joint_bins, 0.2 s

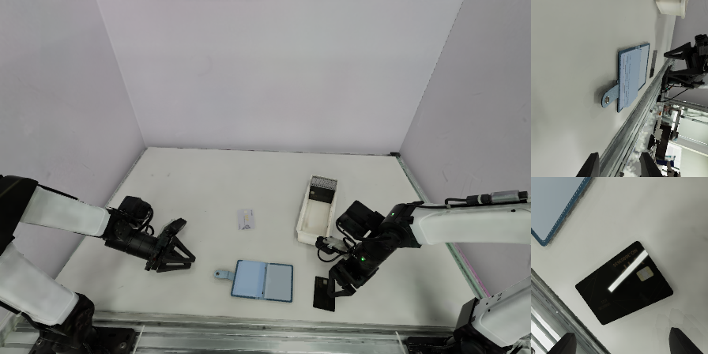R joints 49 84 42 -36 -18 10, 136 -167 47, -10 36 -93, 63 -70 -34, 66. L joints -11 86 26 -16 61 -17, 181 215 65, -6 -88 -47, -3 -47 88, 30. Camera -183 19 664, 76 0 -65, 2 -100 2

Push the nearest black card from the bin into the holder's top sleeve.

136 137 139 118 139 109 207 128 128 128 128 128 128 82
